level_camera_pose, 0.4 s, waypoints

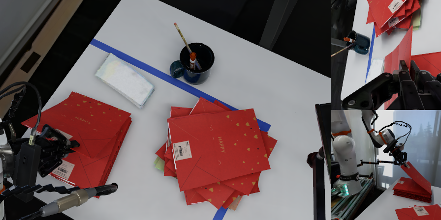R -224 1032 360, 72 59 36, -24 70 -67, 10. Camera 1251, 0 91 40, 100 0 0
R444758340572559536476570433010

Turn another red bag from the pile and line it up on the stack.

R440772331570561537473570434025
